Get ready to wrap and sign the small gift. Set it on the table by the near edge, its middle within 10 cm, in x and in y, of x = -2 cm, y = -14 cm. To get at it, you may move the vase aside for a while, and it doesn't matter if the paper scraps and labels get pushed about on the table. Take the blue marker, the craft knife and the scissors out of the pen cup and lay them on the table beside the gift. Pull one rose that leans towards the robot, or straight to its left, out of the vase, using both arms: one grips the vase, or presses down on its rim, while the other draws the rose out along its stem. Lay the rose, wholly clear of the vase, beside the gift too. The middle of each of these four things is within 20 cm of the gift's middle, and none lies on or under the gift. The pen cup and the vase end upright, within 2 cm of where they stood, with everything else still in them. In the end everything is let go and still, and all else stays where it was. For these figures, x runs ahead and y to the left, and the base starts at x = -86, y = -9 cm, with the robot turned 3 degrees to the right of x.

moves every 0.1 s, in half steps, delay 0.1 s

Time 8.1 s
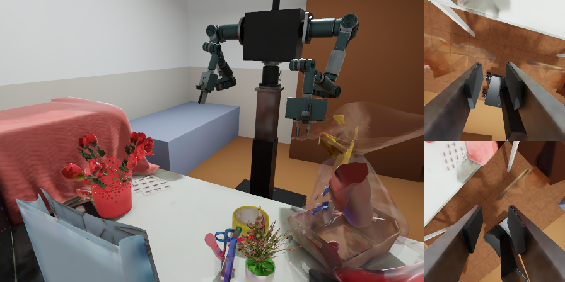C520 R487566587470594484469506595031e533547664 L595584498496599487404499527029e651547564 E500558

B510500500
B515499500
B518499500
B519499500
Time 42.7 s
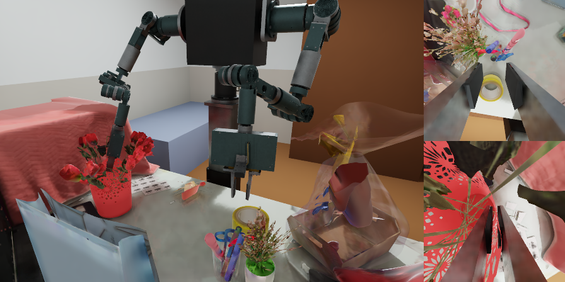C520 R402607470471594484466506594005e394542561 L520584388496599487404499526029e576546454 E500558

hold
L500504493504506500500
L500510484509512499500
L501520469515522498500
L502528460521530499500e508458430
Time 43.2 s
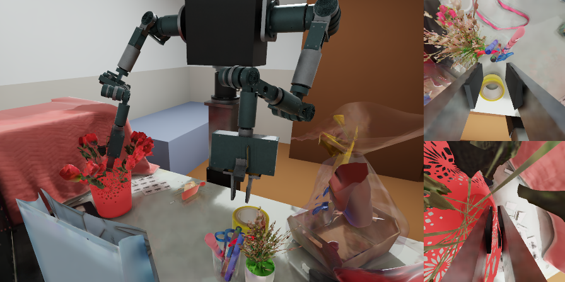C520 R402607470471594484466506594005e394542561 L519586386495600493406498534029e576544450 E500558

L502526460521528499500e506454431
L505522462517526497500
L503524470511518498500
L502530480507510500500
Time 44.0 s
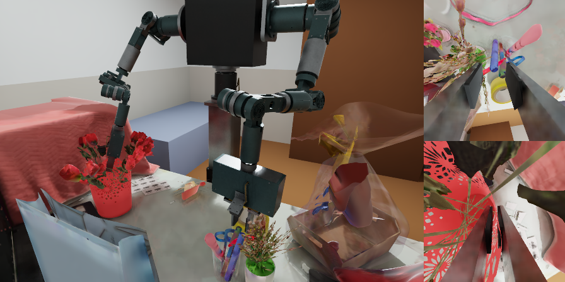C520 R402607470471594484466506594005e394542561 L520597376496599510417491555029e575533436 E500558

hold
hold
L500510500
L499520503
L500528504501502502500
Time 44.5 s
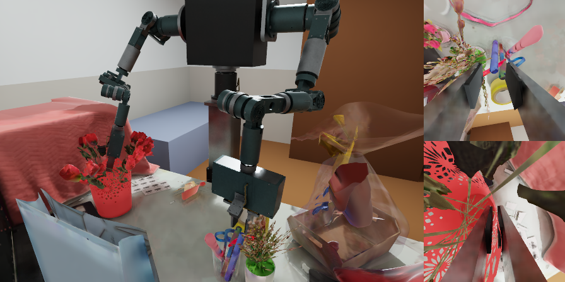C520 R402607470471594484466506594005e394542561 L519599376496599510417491555029e575533436 E500558

L499534503
L500534504502500503500
L500534504
L502528503
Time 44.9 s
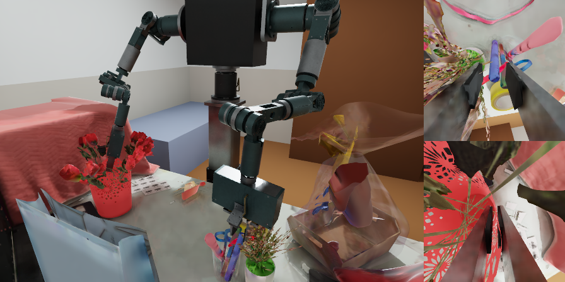C520 R402607470471594484466506594005e394542561 L519606377494599510418489556029e576534437 E500558

L502520503501502502500
L501510502501502502495
L500502500500500500495
L500498500500500500493
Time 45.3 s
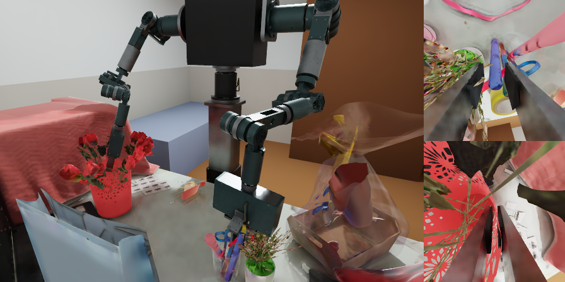C520 R402607470471594484466506594005e394542561 L519610377493599511418488556025e576535437 E500558

L500498500500500500493
L500500500500500500493
L500500500500500500493
L500498500500500500493
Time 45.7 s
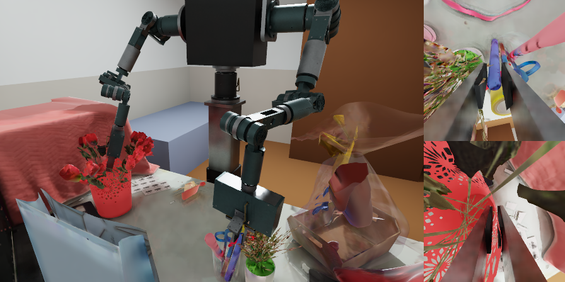C520 R402607470471594484466506594005e394542561 L519610377493599511418488556017e576535437 E500558

L501500502502500499495
L500500500500500500495
L500498500500500500507
hold
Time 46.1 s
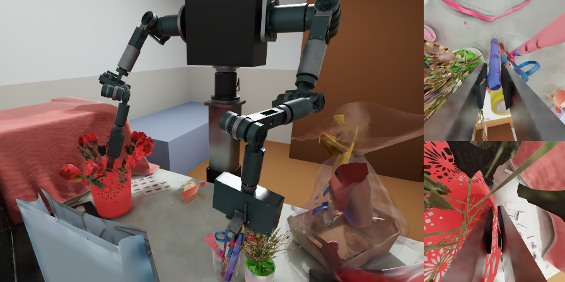C520 R402607470471594484466506594005e394542561 L519610377493599511418488556017e576535437 E500558

hold
hold
L499484503
L499468505
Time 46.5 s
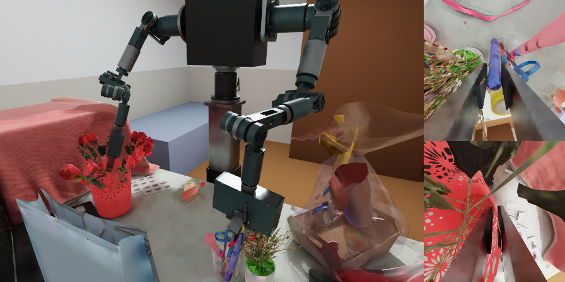C520 R402607470471594484466506594005e394542561 L519609378493599512418488556017e576535437 E500558

L499448510
L500434512
L499430510
L499428510
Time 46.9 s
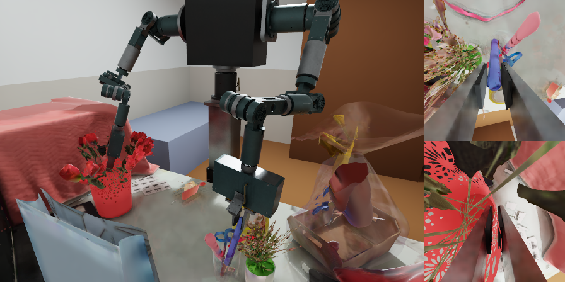C520 R402607470471594484466506594005e394542561 L519597380494599512418488556017e576535437 E500558

L497422506
L498414504
L500420500
L499430498
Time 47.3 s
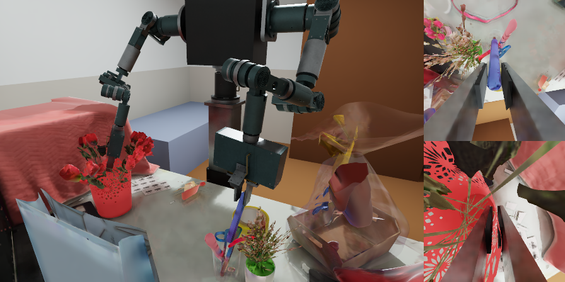C520 R402607470471594484466506594005e394542561 L520581382494599512418488556017e576534436 E500558

L498452497
L498470497
L500484500
L500494500
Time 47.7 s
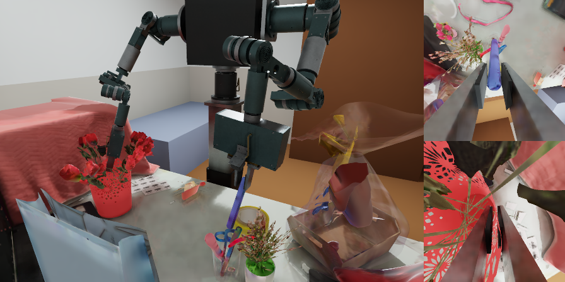C520 R402607470471594484466506594005e394542561 L520572381494599512418488556017e574531434 E500558

hold
hold
L492500507497504506500
L484502512493510511500
L471510526489520520500
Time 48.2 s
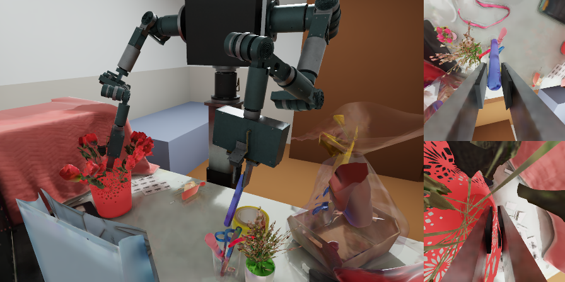C520 R402607470471594484466506594005e394542561 L518571382491599510420487558017e575533436 E500558

L461512537485530530500
L456524551482536536500
L452530561481538539500
L459548575483540533500
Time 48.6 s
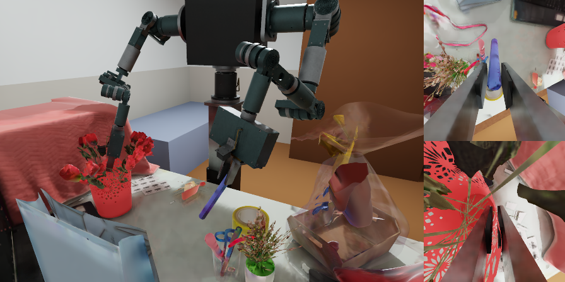C520 R402607470471594484466506594005e394542561 L508574390468595502441478577017e582543446 E500558

L461560583482542532500
L465568590481542530500
L471574593483540526500
L473576595485540525500
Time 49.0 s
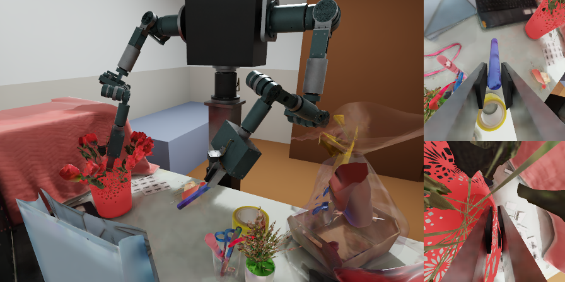C520 R402607470471594484466506594005e394542561 L499586407446584502474481595017e595554463 E500558

L473574592484540524500
L473576595484538524500
L470574592485536525500
L474574582489528525500
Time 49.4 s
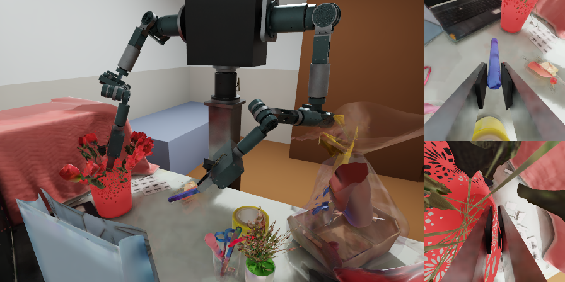C520 R402607470471594484466506594005e394542561 L491601427431572509507493600017e605558475 E500558

L476572574493520523500
L478572569498512520500
L478570564503506521500
L481568558504504519500
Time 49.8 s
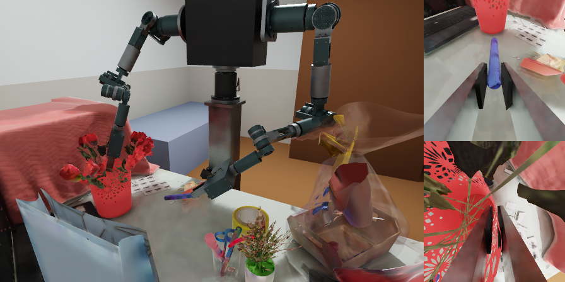C520 R402607470471594484466506594005e394542561 L485617442421559516521501598017e610559482 E500558

L481562551504500519500
L485548537504500514500
L492538526504500507500
L495530512
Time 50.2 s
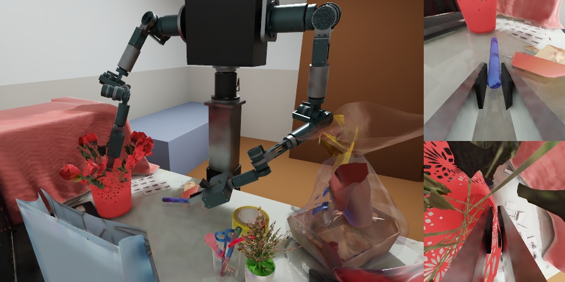C520 R402607470471594484466506594005e394542561 L482629452415549519522500598017e608559485 E500558

L499526505
L498522501
L498520501
L500510500499500503514
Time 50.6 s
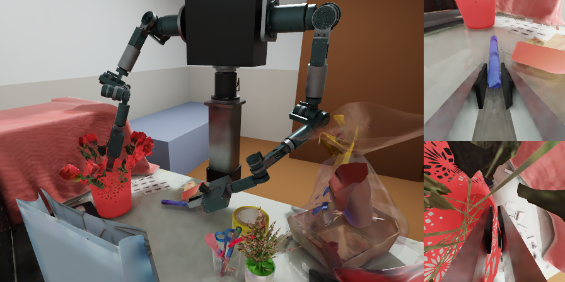C520 R402607470471594484466506594005e394542561 L481634454414547519522500598017e605559485 E500558

L500502500499500503514
L501500497500500500505
hold
hold
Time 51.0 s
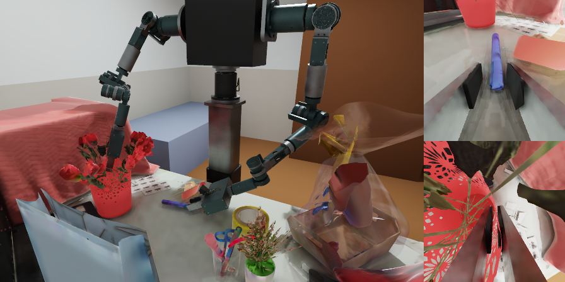C520 R402607470471594484466506594005e394542561 L481635453413547519522501598031e604559485 E500558

hold
hold
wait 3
L504484500
L508470498
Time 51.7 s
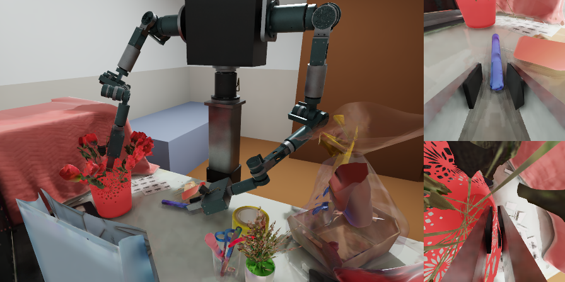C520 R402607470471594484466506594005e394542561 L481634453413546519521501598031e605559485 E500558

L515446494499500498500
L523426491500500496500
L529430467494500482500
L529434443491502468500
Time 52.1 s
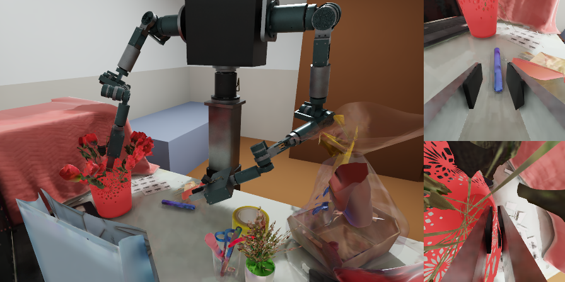C520 R402607470471594484466506594005e394542561 L485622450416551518521500598031e610559485 E500558

L531440423488504456500
L529440407484504449500
L529440399483504447500
L527438400483504447500
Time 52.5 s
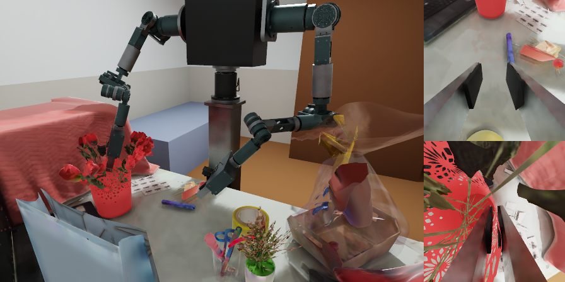C520 R402607470471594484466506594005e394542561 L493611435440578515524500597031e607556472 E500558

L529438399485504446500
L525436397485504446500
L530442394485504451500
L538450394486504457500
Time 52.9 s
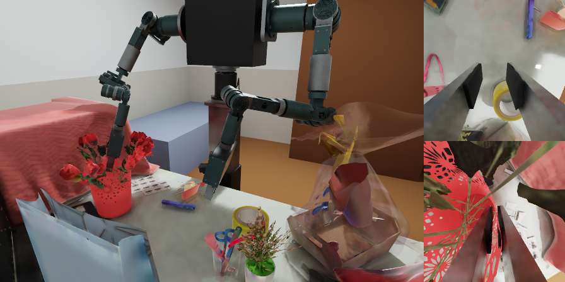C520 R402607470471594484467506594005e394542561 L501599413478597507527499596031e592547448 E500558

L549468397489502469500
L562490401492500479500
L565504417497500490500
L565514429
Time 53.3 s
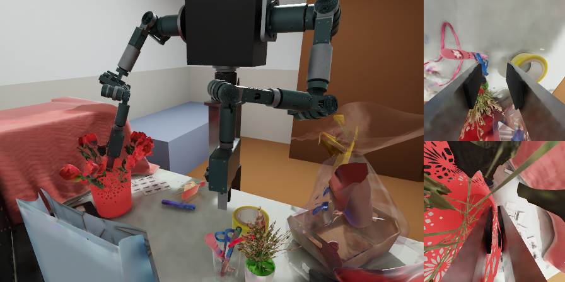C520 R402607470471594484466506594005e394542561 L512595393499600501529500596031e586536435 E500558

L553514443
L544512453
L531508470
L519504482
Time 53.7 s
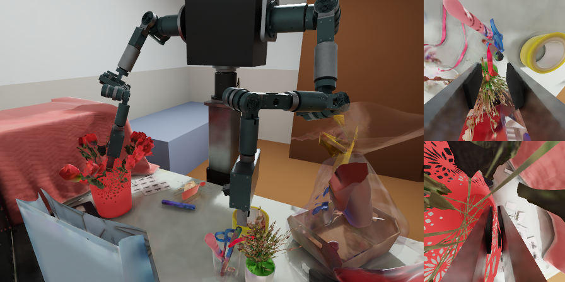C520 R402607470471594484466506594005e394542561 L522598382499600501529499596031e591534431 E500558

L508502490
hold
hold
hold
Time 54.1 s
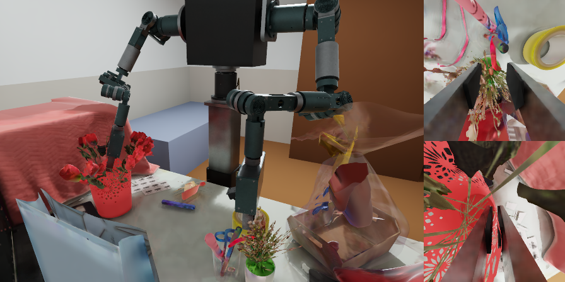C520 R402607470471594484466506594005e394542561 L524598380499600501529500596031e593534431 E500558

L502510499499498498500
L500522500499496498500
L500530500500494500500
L500532500500492500500
L501534502500492500500
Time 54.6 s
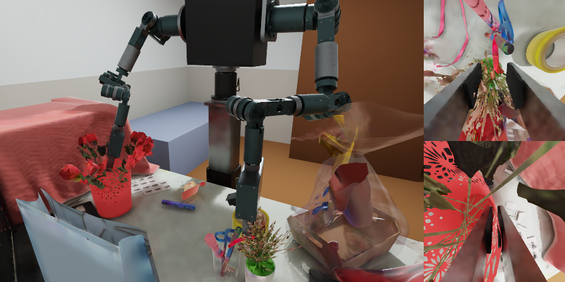C520 R402607470471594484466506594005e394542561 L524603379500600500525500597031e592534431 E500558

L501536502500494500500
L501530502502494499500
L501520502
L500508500500498500495
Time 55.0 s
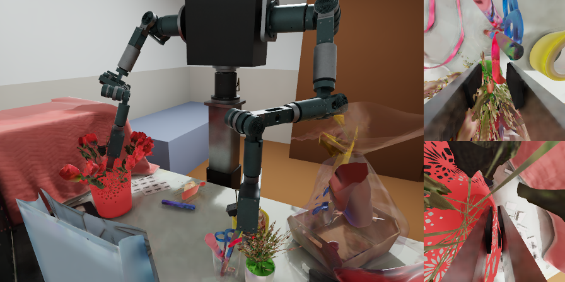C520 R402607470471594484466506594005e394542561 L524610379500600500521500598031e591536433 E500558

L500502500500498500495
L500500500500500500493
L501500502500500500493
L501500502500500500493
